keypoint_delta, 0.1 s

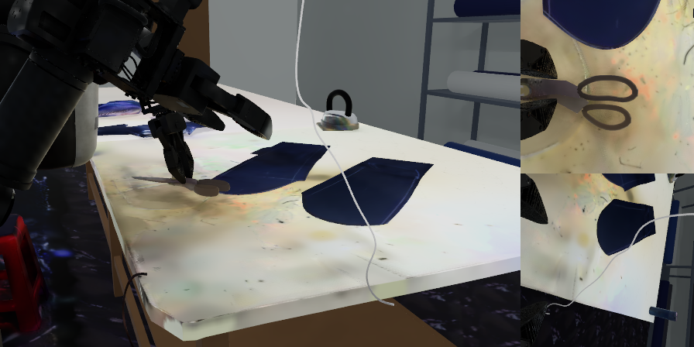R -16 138 742, 59 56 58, 70 0 -71, 92. L -186 344 1259, 30 94 -14, -38 -1 -93, 24. Camera 397, 0 26 97, 100 0 0

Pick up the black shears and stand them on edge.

L519497476500500510488499462
